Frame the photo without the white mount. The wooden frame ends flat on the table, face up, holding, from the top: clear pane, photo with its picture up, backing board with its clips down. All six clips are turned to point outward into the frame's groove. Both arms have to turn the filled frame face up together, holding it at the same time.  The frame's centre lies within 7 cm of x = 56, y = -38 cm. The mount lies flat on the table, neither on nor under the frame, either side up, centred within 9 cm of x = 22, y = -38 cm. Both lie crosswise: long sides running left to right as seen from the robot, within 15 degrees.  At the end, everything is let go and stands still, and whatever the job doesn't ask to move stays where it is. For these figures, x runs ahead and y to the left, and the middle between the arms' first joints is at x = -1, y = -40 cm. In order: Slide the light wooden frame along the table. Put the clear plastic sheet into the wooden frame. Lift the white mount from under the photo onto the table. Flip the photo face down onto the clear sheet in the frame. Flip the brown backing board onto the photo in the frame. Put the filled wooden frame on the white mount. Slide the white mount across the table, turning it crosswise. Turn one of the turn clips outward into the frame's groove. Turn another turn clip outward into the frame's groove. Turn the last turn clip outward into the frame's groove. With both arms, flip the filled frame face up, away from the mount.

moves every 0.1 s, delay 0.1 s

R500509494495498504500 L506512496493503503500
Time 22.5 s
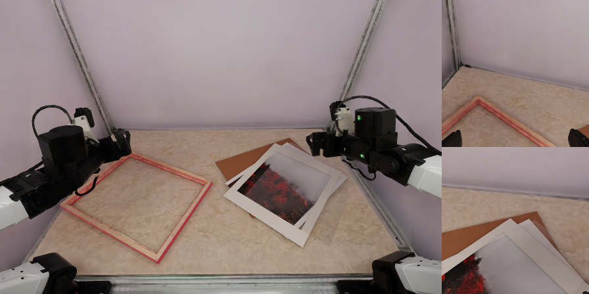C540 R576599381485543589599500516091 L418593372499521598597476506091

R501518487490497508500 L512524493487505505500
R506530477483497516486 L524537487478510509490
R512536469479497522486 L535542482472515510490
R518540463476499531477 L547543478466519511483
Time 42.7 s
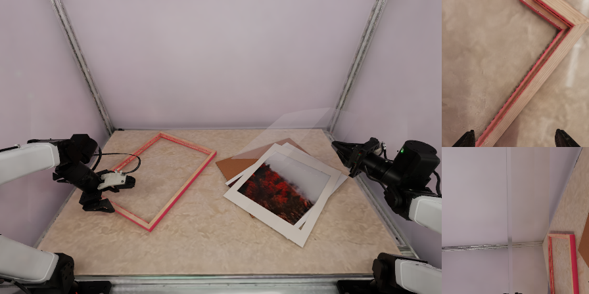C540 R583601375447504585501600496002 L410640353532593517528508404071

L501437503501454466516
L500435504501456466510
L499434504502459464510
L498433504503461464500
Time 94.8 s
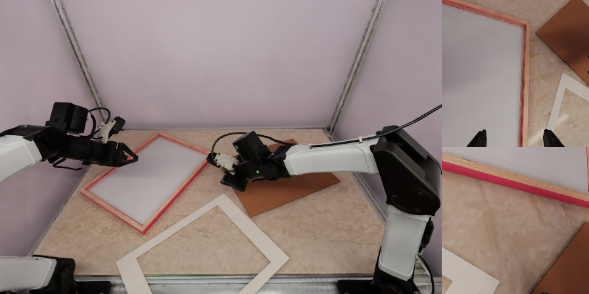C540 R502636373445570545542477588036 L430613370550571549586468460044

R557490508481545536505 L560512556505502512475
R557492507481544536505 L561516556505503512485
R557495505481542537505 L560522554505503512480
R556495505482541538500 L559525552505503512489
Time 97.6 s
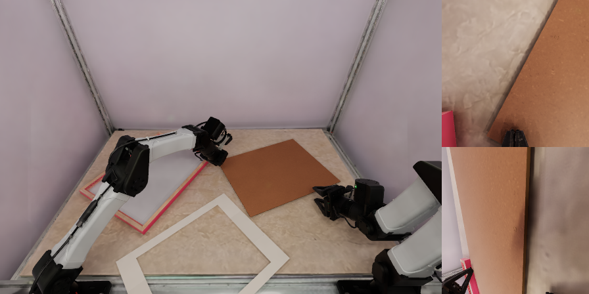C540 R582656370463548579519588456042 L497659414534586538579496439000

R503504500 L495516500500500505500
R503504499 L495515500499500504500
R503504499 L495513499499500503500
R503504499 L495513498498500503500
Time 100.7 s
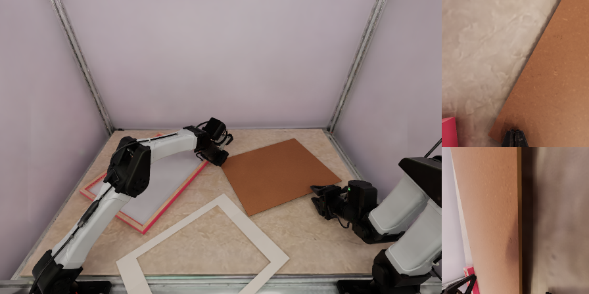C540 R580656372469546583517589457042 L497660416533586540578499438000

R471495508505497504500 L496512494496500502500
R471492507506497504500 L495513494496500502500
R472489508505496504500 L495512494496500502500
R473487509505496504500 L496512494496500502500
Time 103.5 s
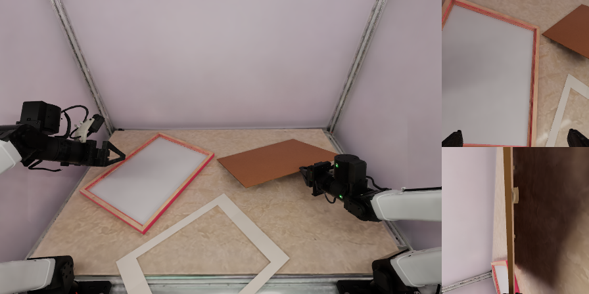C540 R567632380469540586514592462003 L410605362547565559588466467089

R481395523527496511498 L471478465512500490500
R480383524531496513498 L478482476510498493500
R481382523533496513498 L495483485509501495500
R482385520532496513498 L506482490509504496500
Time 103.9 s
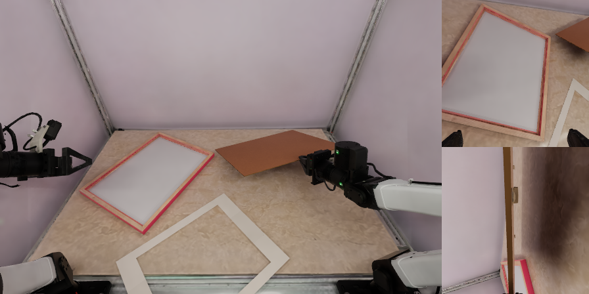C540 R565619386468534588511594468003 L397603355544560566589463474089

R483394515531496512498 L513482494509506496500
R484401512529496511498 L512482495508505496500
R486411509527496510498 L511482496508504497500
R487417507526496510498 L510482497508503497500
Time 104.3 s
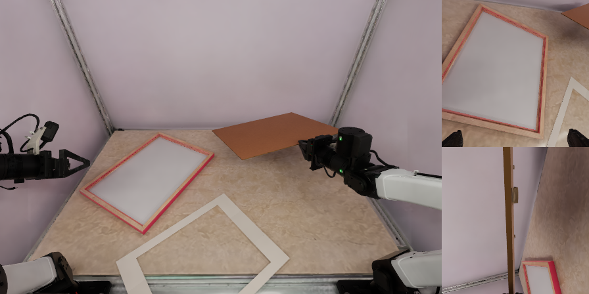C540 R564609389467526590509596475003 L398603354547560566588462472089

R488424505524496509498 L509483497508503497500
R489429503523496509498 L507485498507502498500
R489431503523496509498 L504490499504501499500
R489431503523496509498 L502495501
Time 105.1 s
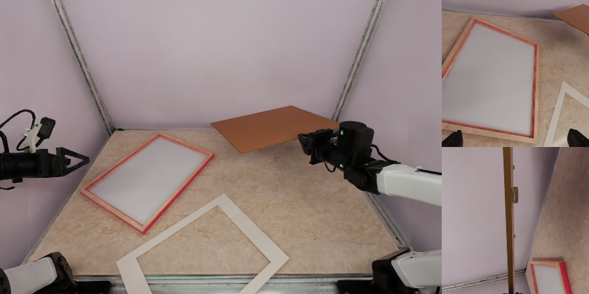C540 R563604391466522591508597479003 L400599353549554568587462467089

R495450500519498507498
R498461499515499506498
R500469500513500505498 L499501501
R501476501510500504498 L499501501
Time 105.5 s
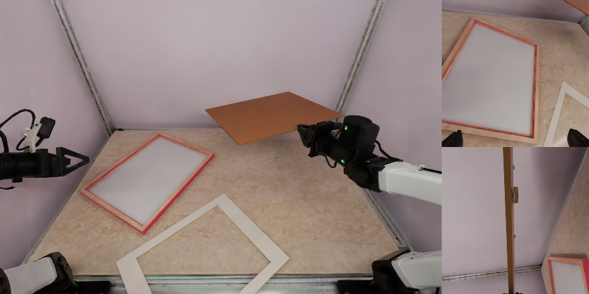C540 R560594391462511592504599490003 L400598353549554569587463467089

R501482501508501503498 L499501501
R501487501506501502498 L498502501
R502492501504501501498 L498502501
R501497500 L498501501
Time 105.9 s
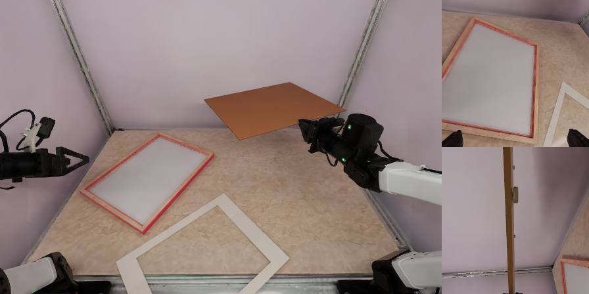C540 R560590391462504592501600496003 L400599353549554568586462467089

L499501500
R501504500
R501505500
R501505500
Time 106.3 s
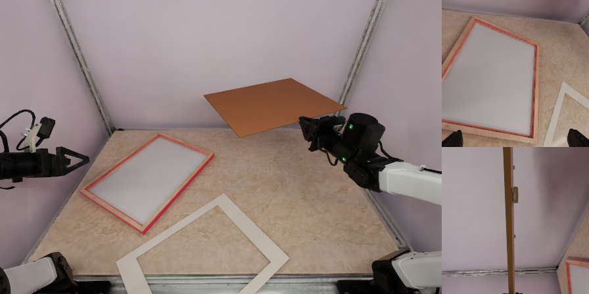C540 R560589391462502592500600498003 L400599353549554568587462468089

R501505500
R501505500
R501505500
R501505500
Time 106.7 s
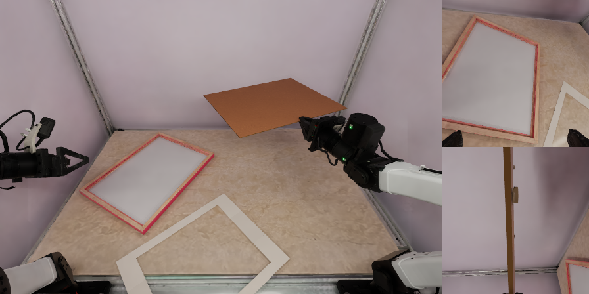C540 R560589391462502592500600498003 L400599353549554568587462468089

R501505500
R498504501499500496498
R496503501501499493498
R490502502503498487498
R485500502506497482498
R478497503509495476498
R474495506512494471498
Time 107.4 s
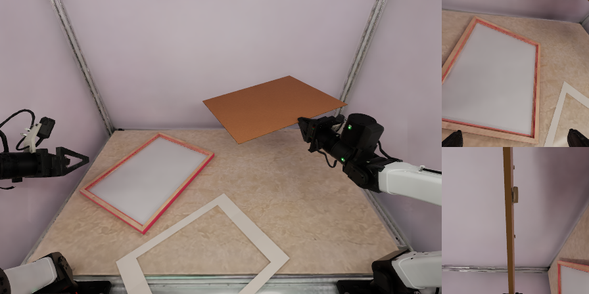C540 R558589390460503591513599503003 L400599353549554569587463468089

R470493508515493466498
R467492508518492462498
R464493507520492459498
R462494506521491458498
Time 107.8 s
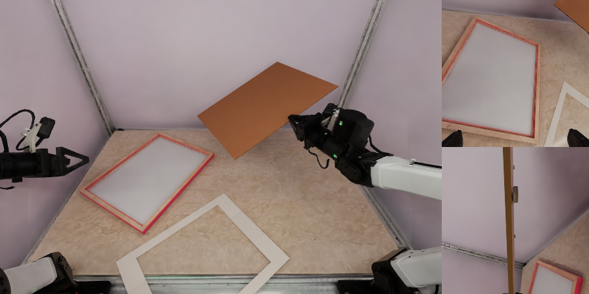C540 R551587392455502589538591517003 L400599353549554569587463468089

R462495506523491457498
R462496505523491457498
R462497505525491458498
R461497505525491458498
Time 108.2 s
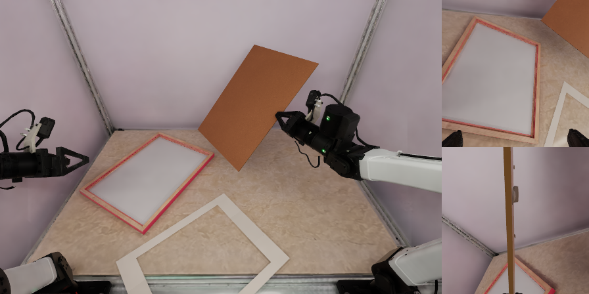C540 R541586393448502586566565538003 L400599353549554569587463468089

R461498504527491459498
R461497504527490460498
R461498503529490461498
R461497503529490461498
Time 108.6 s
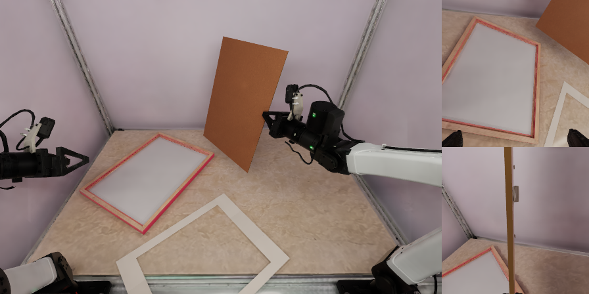C540 R529585394441503581579521557003 L400599353549554569587463468089

R460498503531490462498
R460498502531490463498
R460499502532490463498
R460500502533489464498
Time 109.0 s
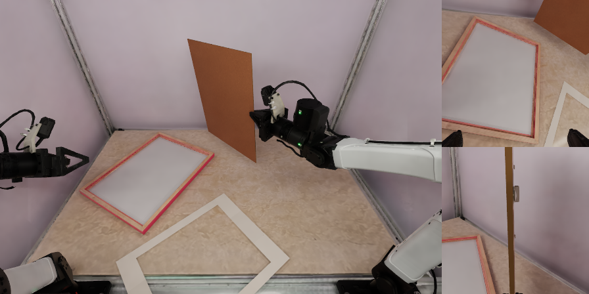C540 R520586394435503576575482564003 L400599353549554569587463468089

R461500502534489465498
R461501501535489466498
R461502501535489467498
R460501500536489468498
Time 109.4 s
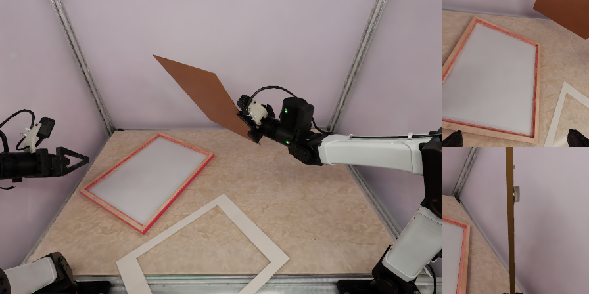C540 R510587395429504570556442559003 L400599353549554569587463468089

R461500500537489469498
R461500500538489469498
R462501500537489472498
R462502500536489474498
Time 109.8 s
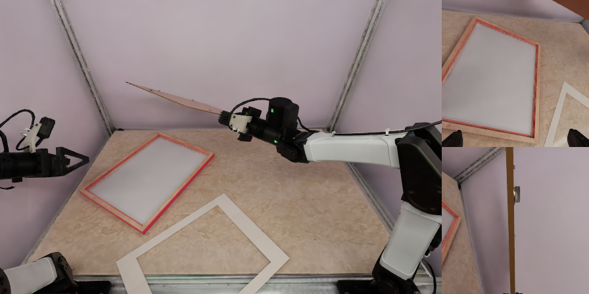C540 R499588396423504563525410537003 L400599353549554569587463468089

R462504500531489478498
R462504500528489481498
R462502500523488486498
R462503499518488490498
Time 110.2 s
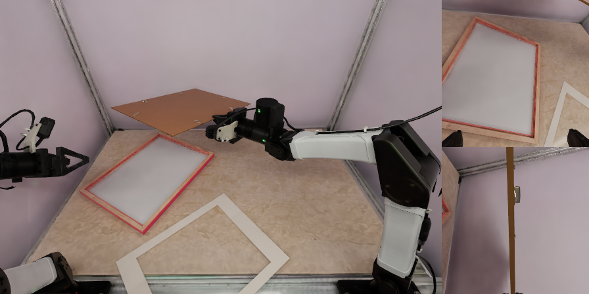C540 R491591397418504558506401516003 L400599353549554569587463468089

R463510499511492491498
R462518498504496491498
R460528494500498491498
R458536490497499491498
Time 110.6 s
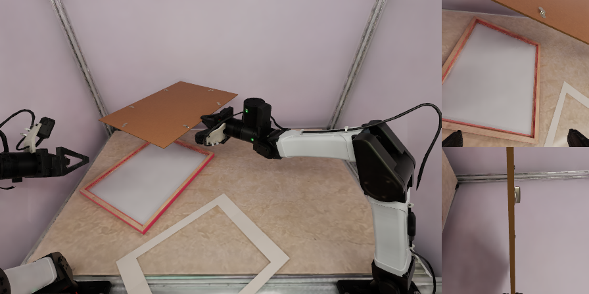C540 R481592397415504552498400504003 L400599353549554569587463468089

R460545488496500491498
R463550488496501490498
R466551488496501490498
R469549488497501490498
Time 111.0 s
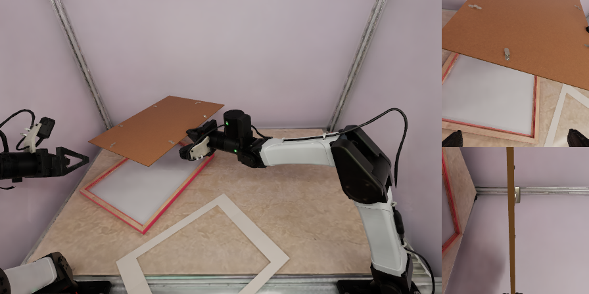C540 R468606391414514550488401507003 L400599353549554569587463468089

R473544489498501492498
R475541489499501492498
R480535491499500494498
R483530493499500495498
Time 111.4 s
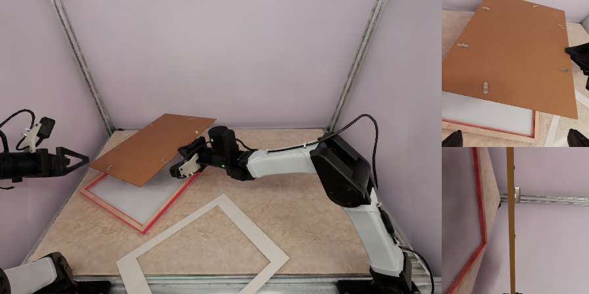C540 R462618387416521549481402509003 L400599353549554569587463468089

R487523495499500496498
R490518498500500497498
R492513499
R493511499
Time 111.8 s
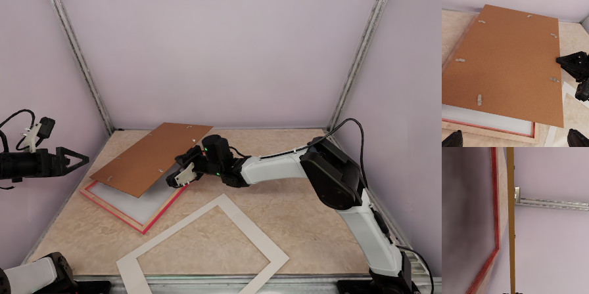C540 R459625385417525549477403510003 L400599353549554569587463468089

R494507499
R494505499
R494503499
R494503499
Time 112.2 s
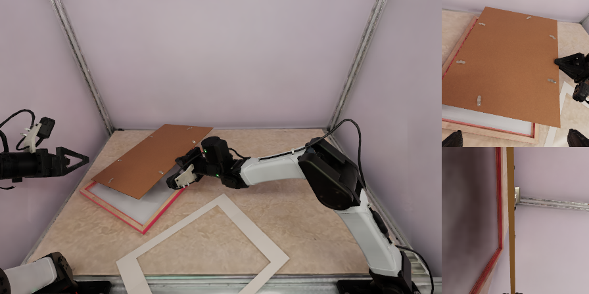C540 R459627385417526549475404511003 L400599353549554569587463468089

R494502499
R494502499
R496500499
R498497500
R500495501
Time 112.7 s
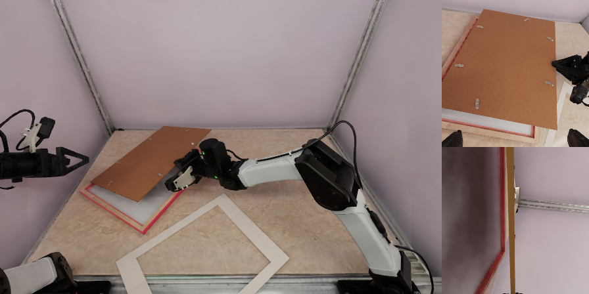C540 R458629384417527549475404511003 L400599353549554569587463468089

R500495501
R500496501
R501497501
R501498501
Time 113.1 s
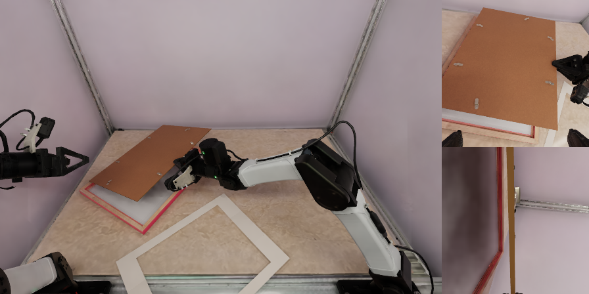C540 R457628384417526549476403510003 L400599353549554569587463468089

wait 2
R503504499
R505508497
R507513495500499499498
R509520492
R510529492499499497498
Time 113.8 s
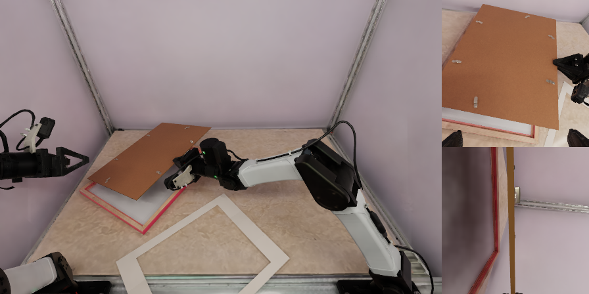C540 R457627384416523549478403508003 L400599353549554569587463468089

R509534493498499497498
R506533494498499497498
R505535496498499497498
R504541496498499496498
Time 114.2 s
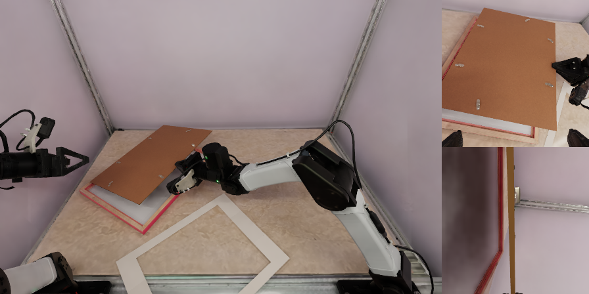C540 R458630383416523549478403508003 L400599353549554569587463468089

R505546495497499495498
R506549495496499494498
R506548495496499494498
R506539494497499495498
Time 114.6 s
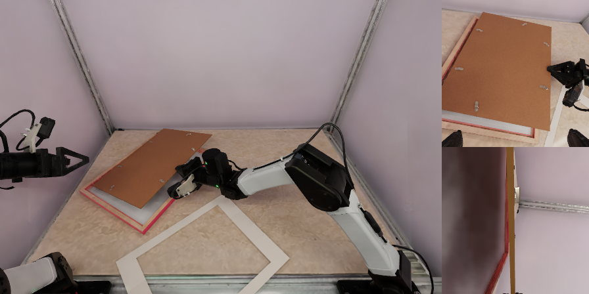C540 R458637384416524549477403508003 L400599353549554569587463468089

R506530495497499496498
R507527494497499495498
R507526494497499495498
R507526494497499495498
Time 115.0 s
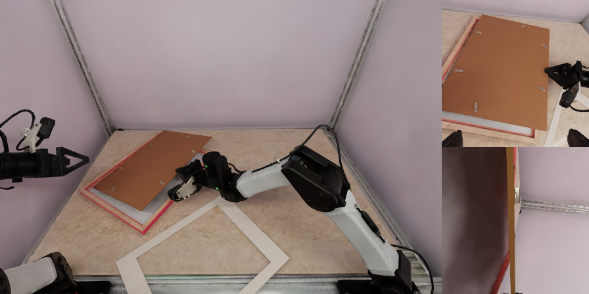C540 R458639384416523549478403507003 L400599353549554569587463468089

R507527494496499495498
R506525495496500495498
R505524496496500494498
R505522497496500494498
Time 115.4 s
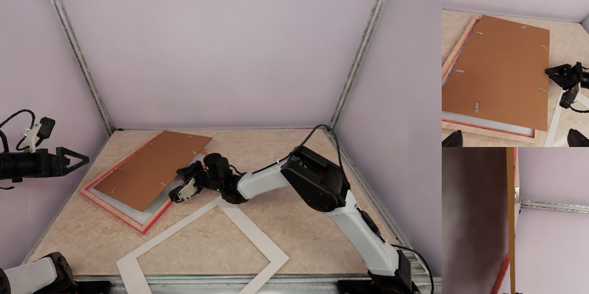C540 R459640383416522549479403507003 L400599353549554569587463468089

R504521497496500494498
R504521497496500494498
R503519498497500494498
R503519498497500494498
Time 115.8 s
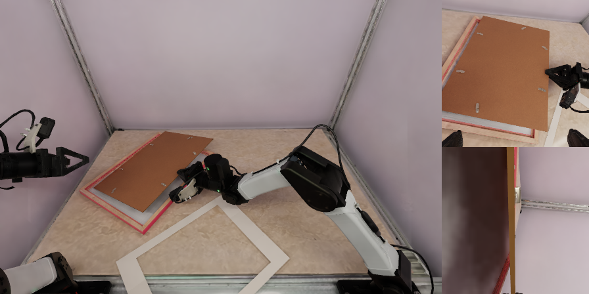C540 R459640383416522549479403508003 L400599353549554569587463468089

R503518498498499494498
R503518498498499494498
R503517498498499494498
R503517498498500494498
R503516498498500494498
R503515498498500495498
R503515498498500495498
R502514498498500495498
R502514498498500495498
R502513498498499495498
R502512498499499496498
R502510498499499497498
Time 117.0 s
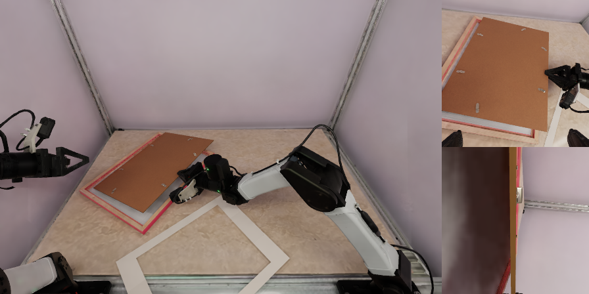C540 R459641383416524549478403509003 L400599353549554569587463468089

R502509499499500497498
R500508496
R498505494499499498498
R496503491
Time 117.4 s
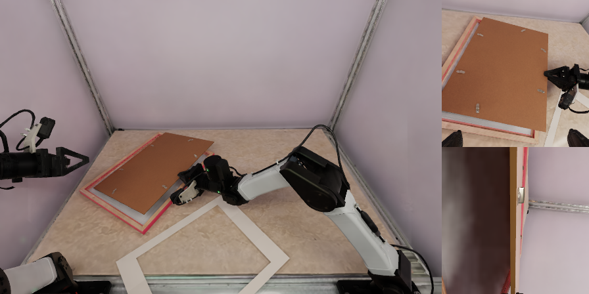C540 R459643383417526549476403509003 L400599353549554569587463468089

R494501488500498500497
R492500486
R490499484500497500497
R489497483500496501497
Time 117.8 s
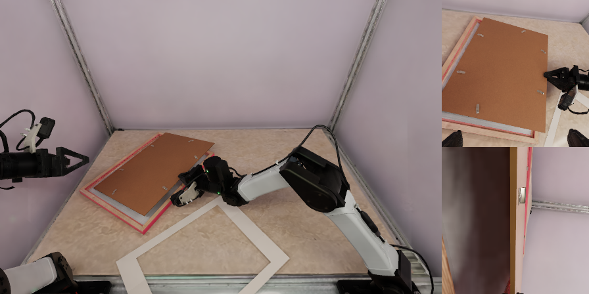C540 R460645382417527549474404510004 L400599353549554569587463468089

R488496481500496501497
R487495480500496502497
R486494479500496502497
R487493482499496504497
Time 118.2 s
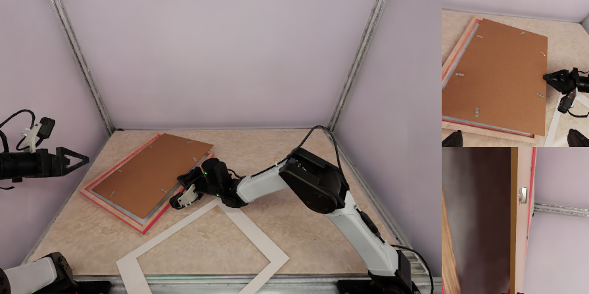C540 R458646379417529548472404510004 L400599353549554569587463468089

R489491486497497506496
R491489490496497507496
R492488491495497508496
R491485493497498509496
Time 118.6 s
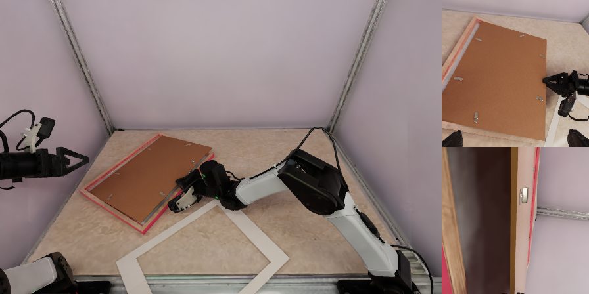C540 R458647378417530546472405513005 L400599353549554569587463468089

R491483494499498509496
R490481496501499509496
R490479497502499510496
R490478498502500511496
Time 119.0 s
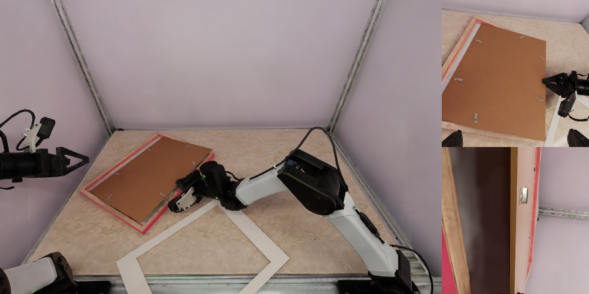C540 R458648377417530546473405514005 L400599353549554569587463468089

R490476500503501511496
R490474501503501511496
R490472502504502512496
R490471501504501512496
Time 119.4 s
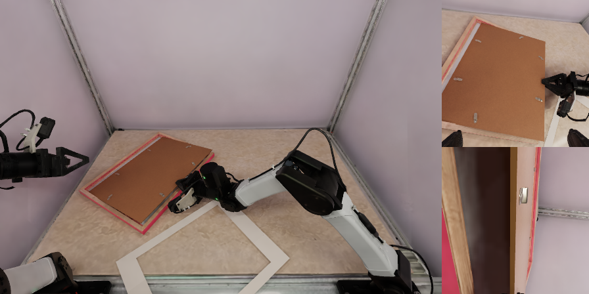C540 R457649378416529546474404513005 L400599353549554569587463468089

R490470501504501511496
R490469501503501511496
R490469500503501511496
R490469500503501511496
